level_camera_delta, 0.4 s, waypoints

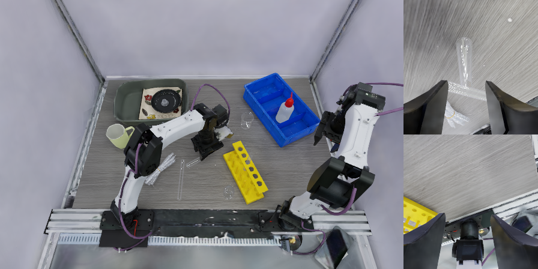R 423 744 394, 7 99 14, 88 0 -48, 54. L -26 887 435, 5 100 -3, 49 -5 -87, 44. Camera 951, -2 86 51, 100 2 0

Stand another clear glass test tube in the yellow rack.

R500500500500500500501 L513500509499500514501
